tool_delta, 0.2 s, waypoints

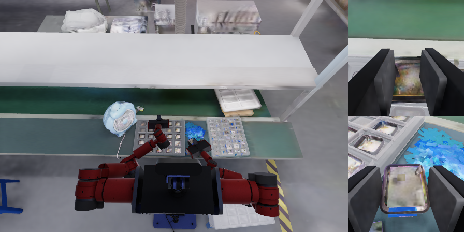R 133 1259 473, -36 59 72, 89 0 45, 39. L -113 1244 651, -3 71 70, 100 1 3, 22. Camera 1324, 0 88 48, 100 0 0

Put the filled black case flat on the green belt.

R511517511498500501489 L500500500500500500507
